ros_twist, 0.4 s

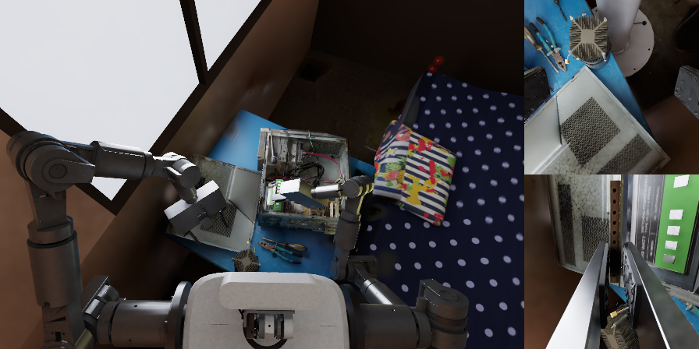R 426 -49 233, 15 69 -70, -6 -70 -71, 9. L 265 168 333, -33 -24 -91, -60 80 0, 94. Camera 7 20 1339, 42 -1 -91, 1 -100 2

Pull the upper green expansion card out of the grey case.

right_twist: {linear: {x: 0.009, y: 0.015, z: -0.042}, angular: {x: 0.00, y: 0.00, z: 0.00}}
right_gripper: {position: 0.000}
left_twist: {linear: {x: 0.000, y: 0.000, z: 0.000}, angular: {x: 0.00, y: 0.00, z: 0.00}}
left_gripper: {position: 0.094}
